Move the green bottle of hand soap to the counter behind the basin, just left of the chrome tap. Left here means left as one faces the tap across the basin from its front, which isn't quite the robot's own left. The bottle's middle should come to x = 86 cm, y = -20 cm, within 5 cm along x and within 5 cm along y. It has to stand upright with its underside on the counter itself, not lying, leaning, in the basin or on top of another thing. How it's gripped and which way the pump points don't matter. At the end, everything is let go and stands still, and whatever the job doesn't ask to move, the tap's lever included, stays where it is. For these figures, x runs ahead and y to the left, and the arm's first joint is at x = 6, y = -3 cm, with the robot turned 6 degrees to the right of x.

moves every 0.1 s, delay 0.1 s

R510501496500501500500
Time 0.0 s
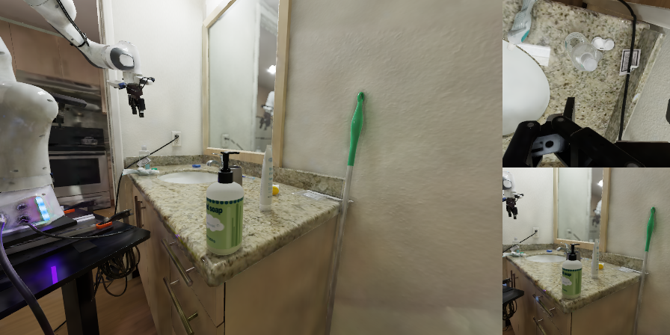C509 R339470502489596527421475556089e331397365

R521502493500502499500
R540503485500504498500
R548503480500505498500
R557504474501506498500
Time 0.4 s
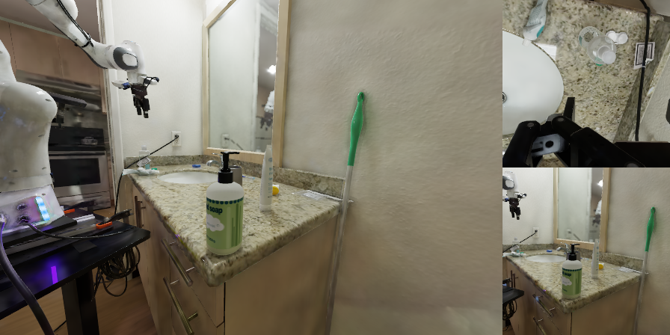C509 R350471499491596527424476560089e331397364

R559505471501506497500
R560505468500507497500
R558505467500507497500
R557504466500507497500
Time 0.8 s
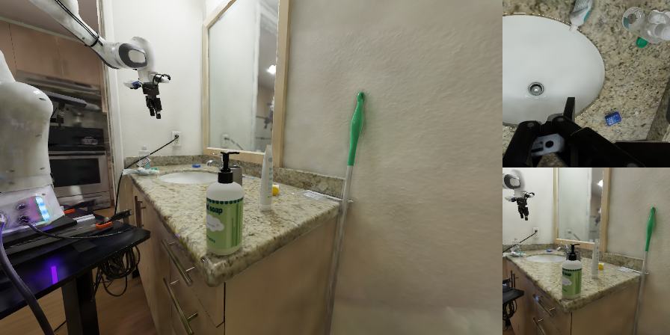C509 R375473487497596528430478568089e330398358

R556504464500507497500
R554504462500507497500
R553504461499508497500
R552504458499508496500
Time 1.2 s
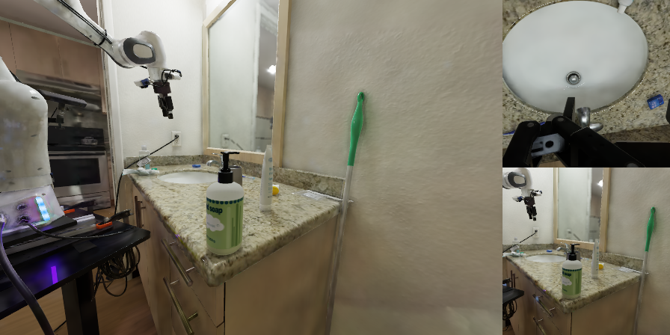C509 R399475472504596528437481575089e329399355

R550503457499508496500
R549503454500508497500
R547504452500508497500
R546504451499508497500
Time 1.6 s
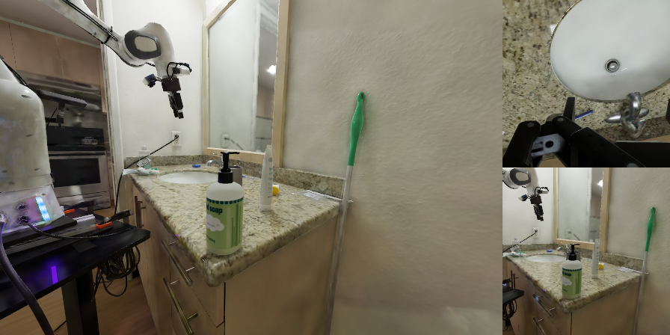C509 R420476453512596526446484583089e328400353

R543503450499508496500
R542502449499508497500
R541503447499508497500
R539504445498508497500
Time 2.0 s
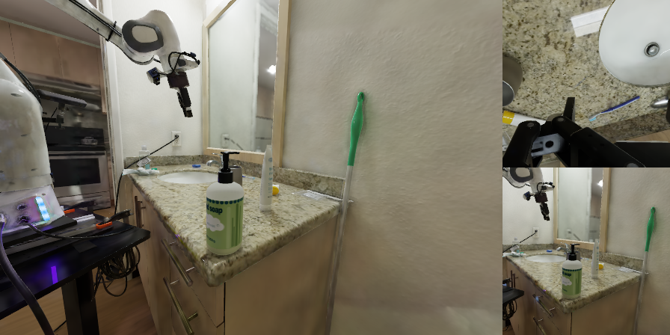C509 R438478432519596523456488589089e327400352

R538503446498508497500
R536503444498508497500
R534502443499508497500
R532503441498509497500
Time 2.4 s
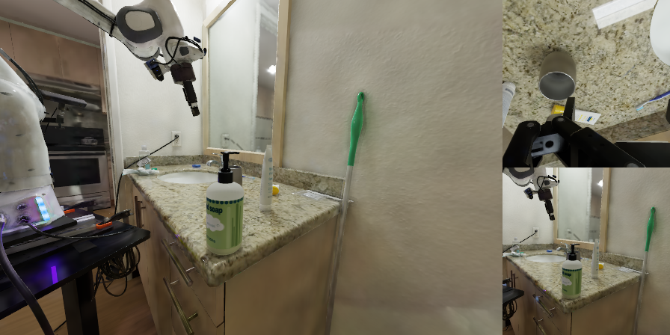C509 R454479409525595518467491594089e327400352

R530503441498508497500
R529504440498508497500
R527504438498508498500
R524504437498508498500
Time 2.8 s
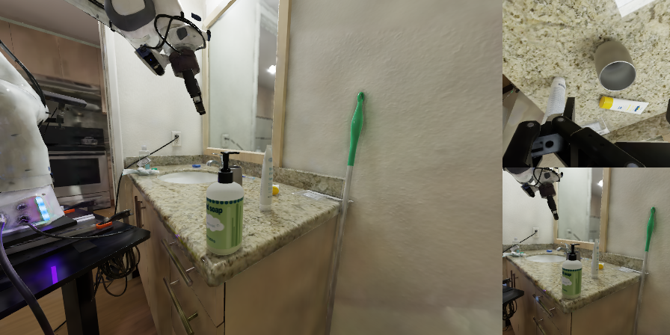C509 R464480387530594513478494597089e329399353

R523504438498507498500
R521506437498507498500
R520507436498507498500
R518509437499507498500
